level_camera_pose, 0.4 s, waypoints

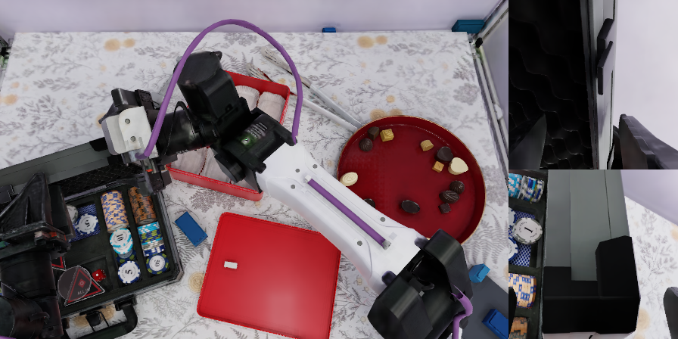R -202 518 218, -96 19 -20, -26 -43 87, 88. L -288 505 154, -34 1 94, 2 -100 2, 42. Camera 755, 1 94 34, 100 -1 0
R450630305404519480474457587088 L428626288466501594502400502042

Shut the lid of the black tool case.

R449630305404519480474457587088 L432621280468502595501400503042
